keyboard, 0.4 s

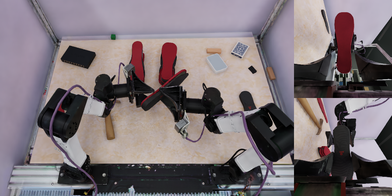R 34 758 431, -100 0 10, 0 -100 0, 64. L -10 764 437, 99 -1 10, -1 -100 -2, 87. Camera 956, -3 87 49, 100 3 0

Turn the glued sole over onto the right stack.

R> x33 L> d1
